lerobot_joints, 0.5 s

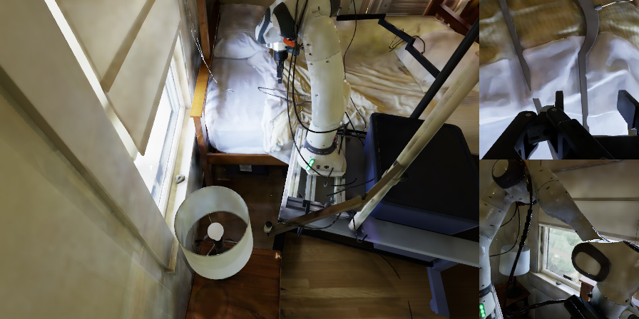R joints -10 24 -52 -121 19 121 -78, 243 -443 172, -15 20 -97, -6 98 21, 58. Camera 130 804 991, 17 -60 -78, -96 -27 0
{"j1.pos": -10.4, "j2.pos": 24.2, "j3.pos": -52.1, "j4.pos": -120.6, "j5.pos": 19.4, "j6.pos": 120.7, "j7.pos": -78.2, "grip.pos": 66}

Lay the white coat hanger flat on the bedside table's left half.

{"j1.pos": -16.2, "j2.pos": 30.2, "j3.pos": -44.0, "j4.pos": -126.7, "j5.pos": 26.9, "j6.pos": 132.4, "j7.pos": -86.4, "grip.pos": 41}
